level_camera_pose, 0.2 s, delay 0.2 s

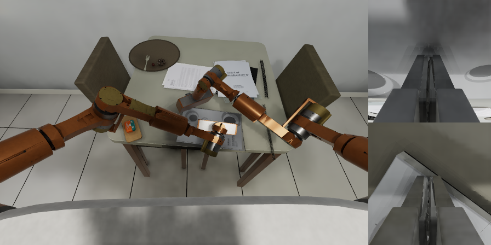R 27 715 558, -16 93 34, 90 -1 44, 0. L 146 714 448, 11 82 57, -99 2 17, 0. Base. Head 0 56. Camera 736, 0 84 55, 100 0 0
R507679390484593534590499544000 L536679362511582557401502517000 B500500500 E500500

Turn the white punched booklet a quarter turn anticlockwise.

R504679388484593534590500544000
